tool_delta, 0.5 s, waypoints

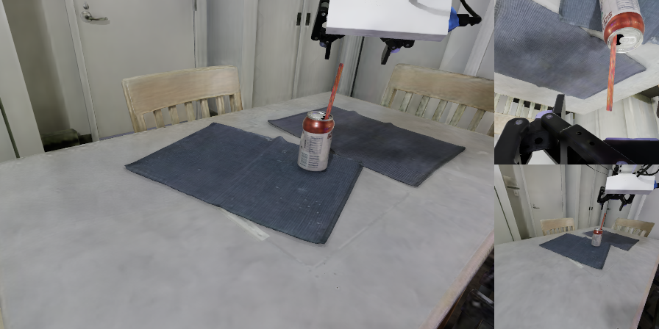R 188 80 554, 15 76 63, -97 0 24, 89. Camera 328, 2 47 88, 100 -5 0

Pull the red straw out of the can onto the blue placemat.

R496521524504489516500
